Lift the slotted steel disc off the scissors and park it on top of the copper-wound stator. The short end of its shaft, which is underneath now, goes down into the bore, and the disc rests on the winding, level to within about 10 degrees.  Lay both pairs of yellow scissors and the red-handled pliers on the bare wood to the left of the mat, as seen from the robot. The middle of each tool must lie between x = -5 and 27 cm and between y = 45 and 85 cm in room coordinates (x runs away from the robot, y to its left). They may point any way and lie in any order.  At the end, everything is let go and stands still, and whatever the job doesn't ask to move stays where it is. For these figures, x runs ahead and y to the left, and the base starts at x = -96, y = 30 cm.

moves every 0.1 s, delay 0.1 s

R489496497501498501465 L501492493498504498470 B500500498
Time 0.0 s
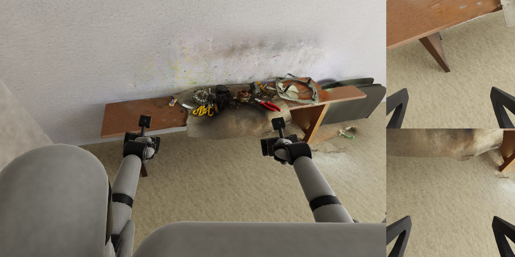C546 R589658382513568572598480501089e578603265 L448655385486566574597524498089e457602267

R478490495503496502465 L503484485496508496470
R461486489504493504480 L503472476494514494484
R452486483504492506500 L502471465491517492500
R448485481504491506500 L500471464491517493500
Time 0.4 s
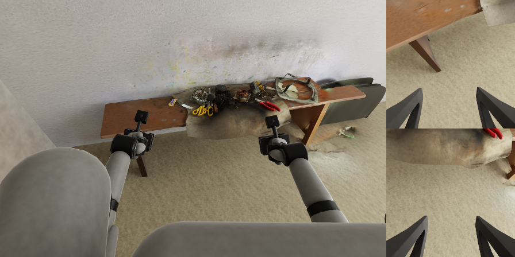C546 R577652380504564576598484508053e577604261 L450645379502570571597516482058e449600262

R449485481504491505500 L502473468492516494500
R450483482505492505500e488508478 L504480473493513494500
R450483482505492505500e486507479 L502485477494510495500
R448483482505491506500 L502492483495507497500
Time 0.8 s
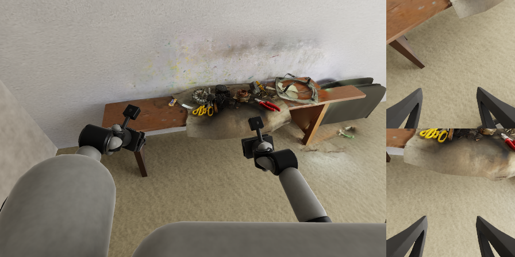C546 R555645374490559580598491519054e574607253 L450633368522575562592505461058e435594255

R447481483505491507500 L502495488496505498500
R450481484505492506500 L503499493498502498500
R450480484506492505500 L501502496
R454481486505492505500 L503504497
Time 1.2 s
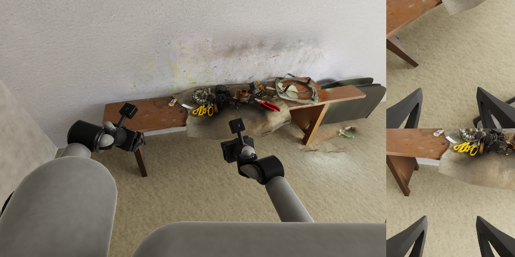C546 R532638367473552581595498532054e571609248 L450630365527577558590502456058e432591254

R460482488505493505500 L502503498
R469485492505495504500e488502493 L502502498
R473488492504496503500e487502493 L502502498
R481491494502497502500 L502501499
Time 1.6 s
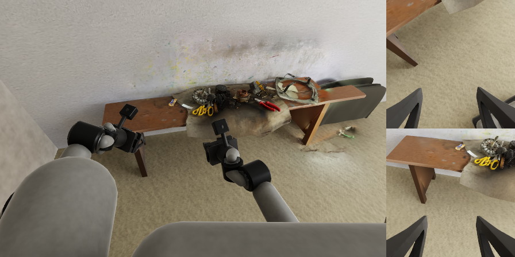C546 R516632363463546581591501540054e568609246 L450631364527577557590501456058e432591254

R487492496502498502500
R496494499
R498497499
R500498500
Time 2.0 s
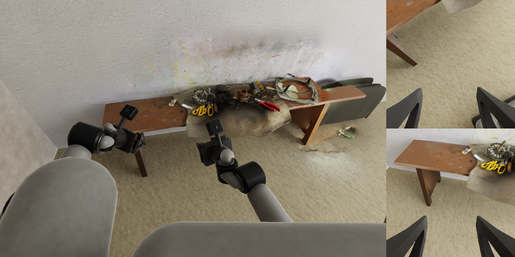C546 R511631361461544581590502543054e566609246 L451631364527577557590501456058e432591253

R500498500
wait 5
B505499500
B510497501
B514496502
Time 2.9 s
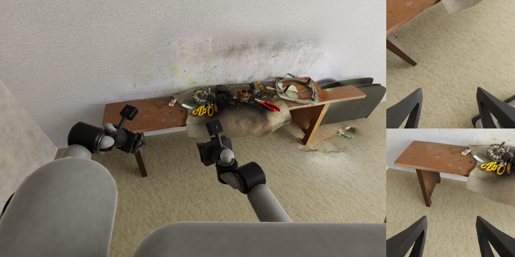C546 R511630362461543581590502543054e566609246 L451631364527577557590501456059e432591254

B517495502
B518494501
B518494502
B519494502
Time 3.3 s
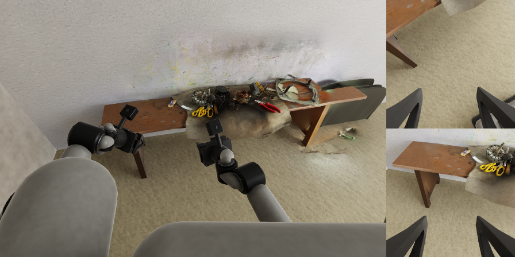C545 R508630363462543582591502541054e560609246 L447631367528577557589501454059e426591257

B519494502
B519494502
B518494502
B518494502
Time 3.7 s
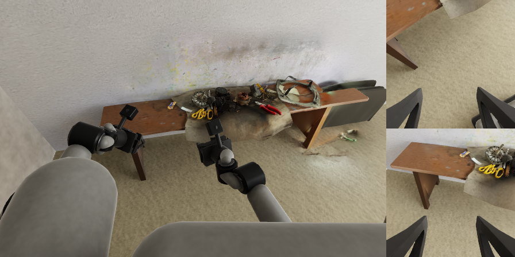C546 R510629361461543581590502543054e565608245 L449629364527577557590501456059e431590253

B518494502
B518494502
B518494502
B518494502
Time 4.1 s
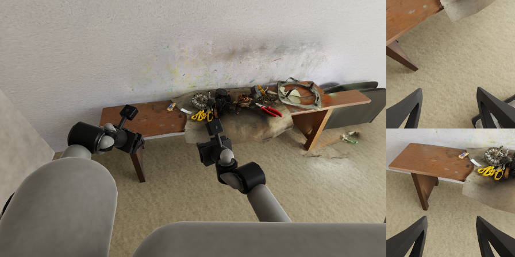C546 R506632361460543581590502543054e561611245 L446633364527577557590501456059e427593253

B518494502
B519494502
B519494502
B519494503
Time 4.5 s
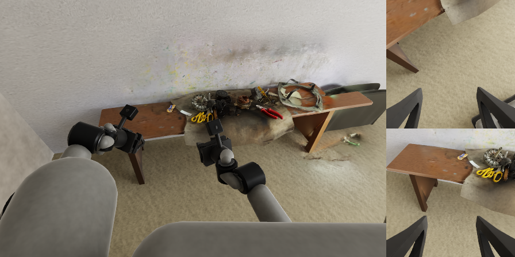C546 R507632362460543581590502544054e563611246 L446632364527577557590501457059e429593253

B519494503
B518493502
B518493502
B518494502
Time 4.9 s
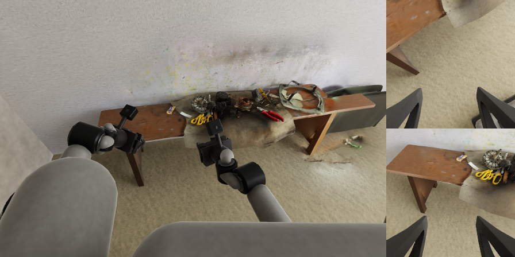C546 R507632360461543581591502542054e561611244 L447632363528577557589501455059e427593253

B518494502
B518494502
B518494502
B518494502
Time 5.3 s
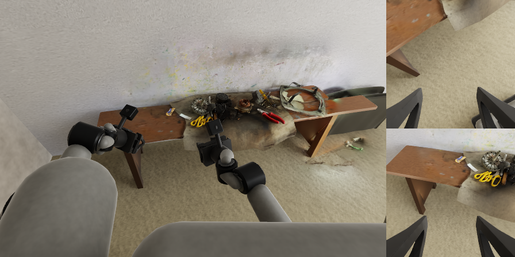C545 R508629364460543581590502543054e563608248 L448630367527577557590501456059e429590256

B519494502
B519494502
B519494502
B519494502
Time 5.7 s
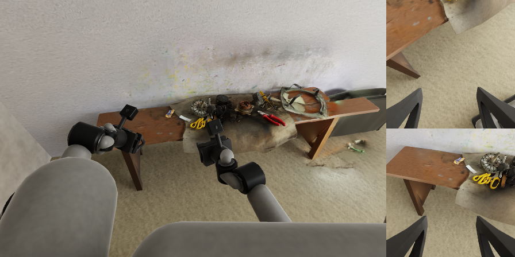C546 R505632362461543581591502542054e559611246 L444633366528577557589501455059e425593255

B518494503
B518494502
B518494502
B518494502
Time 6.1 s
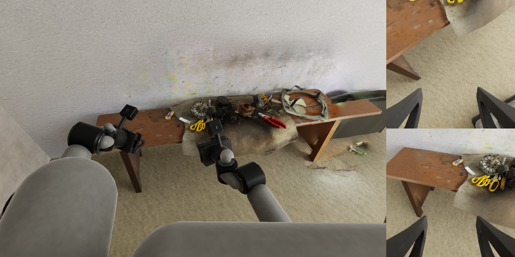C546 R509630364460543581590502544054e565609248 L448631366527577558590501457059e431591255

B518494502
B518494502
B518494502
B518494503
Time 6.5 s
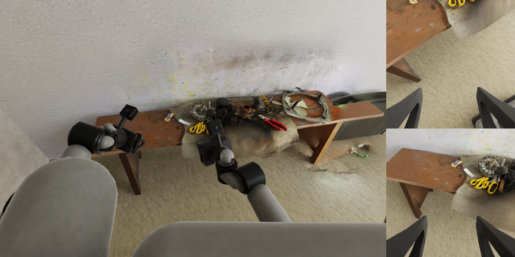C546 R508636362460543581590502543054e563615246 L447636365527577557590501456059e429597254

B519494503
B519493502
B519493502
B518493502
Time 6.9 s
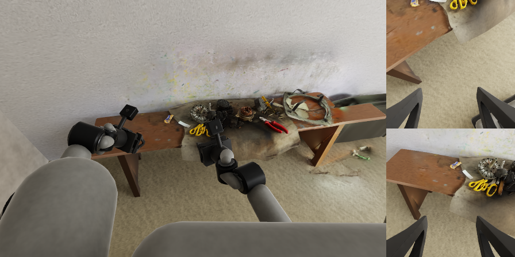C546 R506634360460543581590502543054e562613245 L445634363527577557590501457059e427595252

B518494502
B518494502
B518494502
B518494502
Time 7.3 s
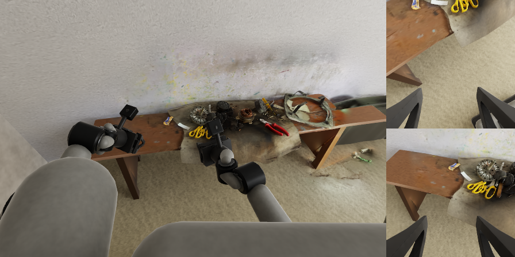C546 R503629360461543581590502543054e557608244 L442630363527577557590501456059e423590253

B518494502
B518494502
B519494502
B519494502
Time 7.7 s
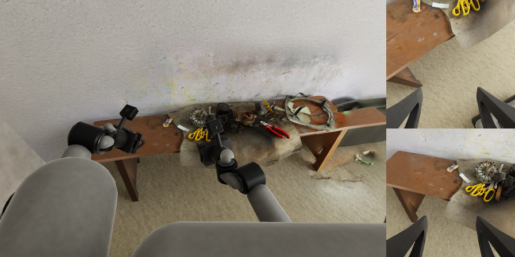C546 R509630362461543581590502543054e563609246 L448631365527577557590501456059e429591254

B519494502
B519494502
B518494502
B518494503
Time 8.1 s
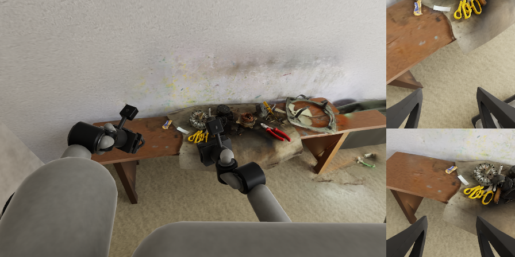C546 R507631361461543581590502543054e561610245 L446632364527577557590501456059e427592253

B518494503
B518494502
B518494502
B518494502
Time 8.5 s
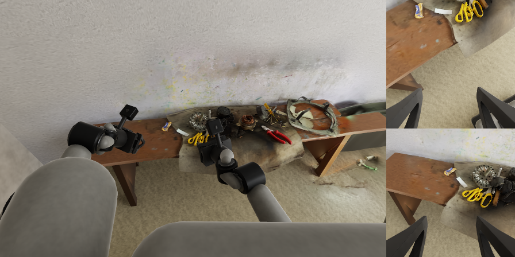C546 R507631361460543581590502544054e563610246 L447631363527577558590501457059e429592252

B518494502
B518494502
B519494502
B519494502
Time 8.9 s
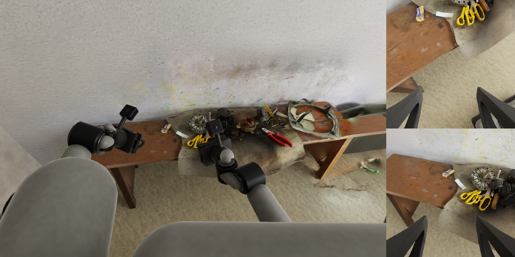C546 R511631362461543581590502543054e566610246 L450632365527577557590501456059e431592254

B519494502
B518493502
B518493502
B518494502
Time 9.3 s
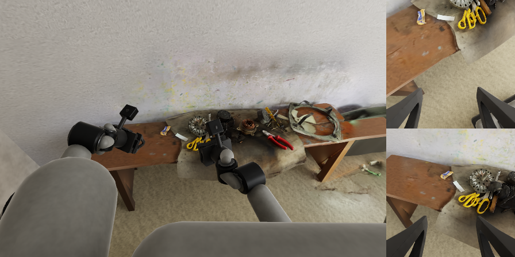C545 R510632365461543581590502543054e565611249 L450632368527577557590501456059e431592258

B518494503
B518494502
B518494502
B518494502
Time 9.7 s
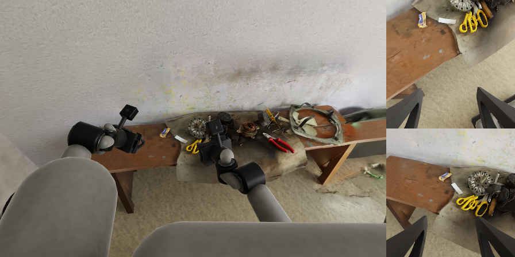C546 R507632360461543581591502542054e561611243 L446632363528577557590501455059e427593252

B518494502
B519494502
B519494502
B519494503
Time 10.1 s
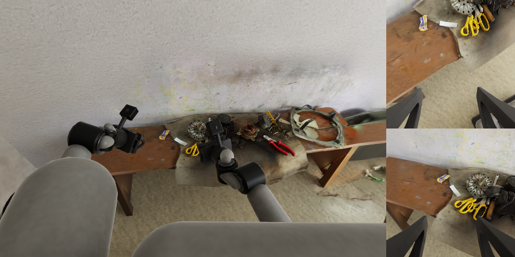C546 R507634363459543581590502544054e564613247 L447634365527577558590501457059e429594254

B518494503
B518494502
B518494502
B518494502
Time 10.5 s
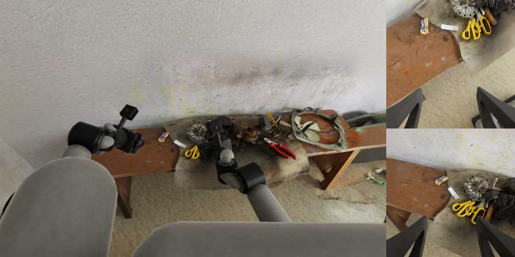C545 R509631362460543581590502543054e564610247 L448631365527577557590501457059e430591254

B518493502
B518493502
B518493502
B519494502
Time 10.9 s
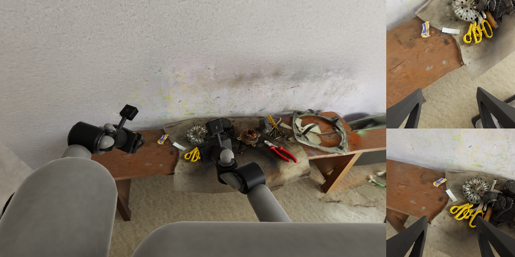C545 R507633360461543581590502543054e562612244 L447634363527577557590501456059e428594252

B519494502
B519494502
B518494503
B518494502
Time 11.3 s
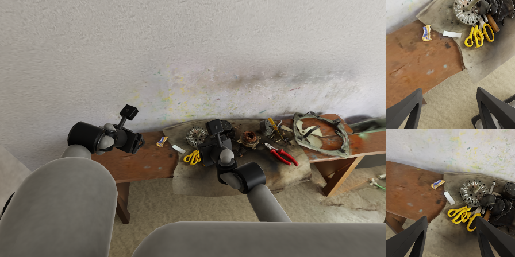C545 R508631363460543581590502543054e563610248 L447631365527577557590501457059e429592255

B518494502
B518494502
B518494502
B518494502
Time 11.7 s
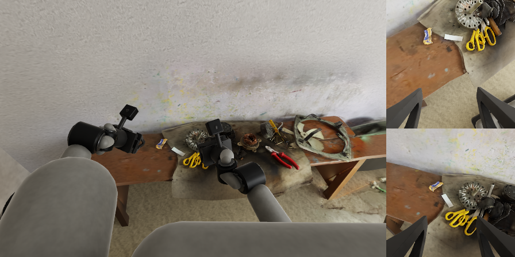C546 R507634358460543581590502544054e562613242 L446634360527577557590501457059e428595249

B518494502
B519494502
B519494503
B519494502
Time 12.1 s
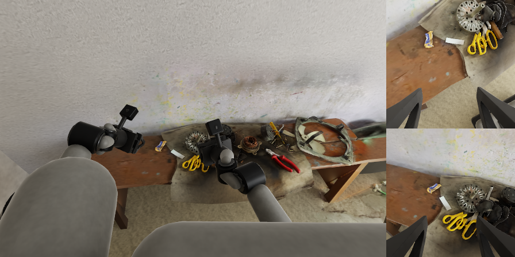C546 R503632362460543581590502543054e558611247 L442632365527577557590501456059e424592254

B518494502
B518494502
B518494502
B518493503
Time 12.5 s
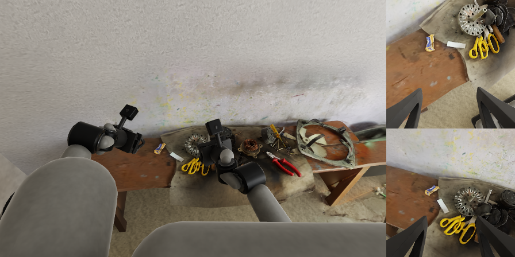C546 R509632361460543581590502543054e564611245 L448633364527577557590501456059e429593253

B518493502
B518493502
B518494502
B518494502
